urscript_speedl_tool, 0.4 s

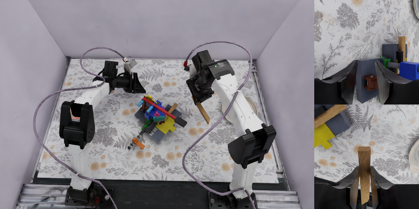R 173 721 388, -11 97 22, 92 1 40, 17. L -81 822 506, 81 51 29, 58 -65 -49, 32. Camera 909, 0 89 46, 100 0 0

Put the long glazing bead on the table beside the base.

speedl(in_tool([-0.017, 0.021, 0.118, -0.04, 0.00, 0.17]), a=5) # right
rq_move(255) # right
speedl(in_tool([0.000, 0.000, 0.000, 0.00, 0.00, 0.00]), a=5) # left
rq_move(165) # left
